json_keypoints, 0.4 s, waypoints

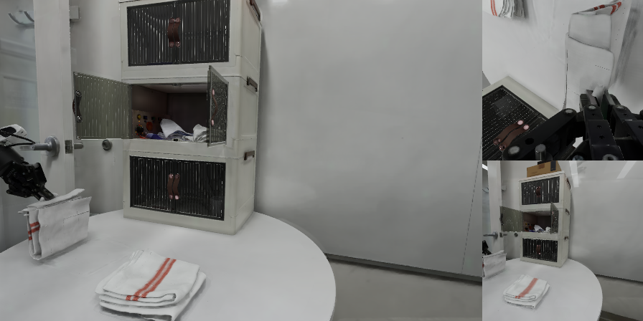R 581 239 154, 26 -64 -72, 8 76 -65, 10. Camera 39 -379 351, 98 15 -11, 16 -99 4
{"arm": {"points": [549.1, 316.1, 240.8, 579.6, 227.8, 164.0, 582.0, 250.3, 144.8]}}

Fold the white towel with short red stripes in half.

{"arm": {"points": [546.7, 287.0, 230.4, 578.0, 202.7, 150.3, 579.6, 217.9, 137.4]}}
